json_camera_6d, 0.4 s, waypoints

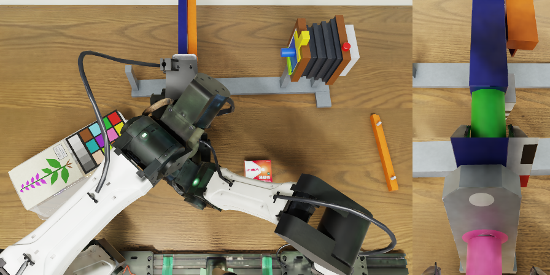R -45 -15 849, -5 -60 80, 100 -1 5, 42. L -45 -88 675, -3 -51 86, 100 -2 2, 16. Camera 890, 1 -33 -94
{"right": {"position": [-0.045, -0.015, 0.849], "rotation": [0.028, -0.801, -0.597, 0.999, -0.005, 0.054], "gripper": 0.042}, "left": {"position": [-0.045, -0.088, 0.675], "rotation": [-0.009, -0.858, -0.513, 0.999, -0.024, 0.023], "gripper": 0.016}}

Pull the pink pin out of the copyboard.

{"right": {"position": [-0.046, -0.013, 0.848], "rotation": [0.030, -0.801, -0.598, 0.998, -0.004, 0.055], "gripper": 0.006}, "left": {"position": [-0.040, -0.088, 0.675], "rotation": [0.009, -0.856, -0.518, 0.999, -0.012, 0.038], "gripper": 0.000}}
